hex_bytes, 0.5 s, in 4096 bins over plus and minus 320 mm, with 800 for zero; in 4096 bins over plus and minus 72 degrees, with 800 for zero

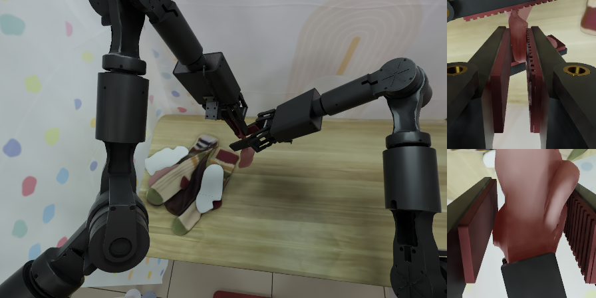R -30 599 318, -76 65 6, -28 -25 -93, 36. L -23 554 325, 30 95 -7, -91 31 28, 9. Camera 807, -10 89 44, 99 11 0

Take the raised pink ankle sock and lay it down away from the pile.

800800800800800800A5C8008018007FF80C808894
